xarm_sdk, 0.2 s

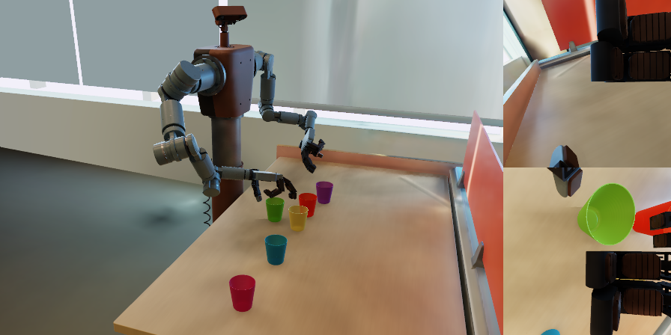R 318 -244 97, 2 -15 -99, -98 -18 1, 113, tips -76 -53 120, -109 -179 111, -87 -195 105, -14 -82 62, 6 -92 53. L 362 368 87, 83 32 -46, 31 -95 -11, 146, tips -81 47 121, -118 210 87, -92 222 82, -12 83 61, 8 92 53. Base. Head -31 54. Camera 893 -1813 842, -37 87 -34, 92 39 0
right.set_servo_cartesian([317.7, -244.2, 97.3, 179.7, -8.6, -79.8])
right.set_gripper_position(663)
right.move_thumb(-76.0, -52.7, 120.4)
right.move_index(-109.1, -178.5, 111.0)
right.move_middle(-86.8, -194.7, 104.9)
right.move_ring(-14.1, -81.6, 61.7)
right.move_little(5.5, -91.8, 52.8)
left.set_servo_cartesian([362.1, 367.8, 86.6, -167.2, -61.5, 6.7])
left.set_gripper_position(845)
left.move_thumb(-81.3, 47.5, 120.7)
left.move_index(-117.8, 210.0, 87.1)
left.move_middle(-92.2, 222.1, 82.5)
left.move_ring(-12.1, 82.5, 61.1)
left.move_little(8.3, 91.8, 52.8)
base.move(0.0, 0.0, 0.0)
head.move(-31.2, 54.4)

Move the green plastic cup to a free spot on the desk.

right.set_servo_cartesian([317.3, -244.1, 88.8, 179.7, -8.5, -79.8])
right.set_gripper_position(680)
right.move_thumb(-75.4, -53.5, 120.0)
right.move_index(-108.7, -177.7, 111.4)
right.move_middle(-86.4, -194.0, 105.3)
left.set_servo_cartesian([362.2, 367.8, 86.7, -167.3, -61.5, 6.8])
left.set_gripper_position(843)
left.move_thumb(-80.6, 47.0, 120.7)
left.move_index(-118.0, 210.4, 86.7)
left.move_middle(-92.4, 222.4, 82.1)
head.move(-31.1, 54.3)
